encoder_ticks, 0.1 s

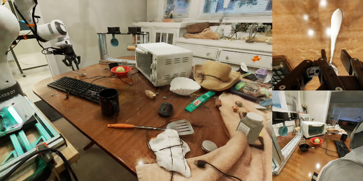R joints 64 37 -20 -107 -4 127 138, 433 366 36, 0 -37 -93, 100 2 -1, 30. Camera 15 -639 366, 65 59 -47, 67 -75 -2
2773,2470,1824,832,2003,3496,3622,30

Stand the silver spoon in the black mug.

2763,2486,1828,813,2010,3546,3613,30
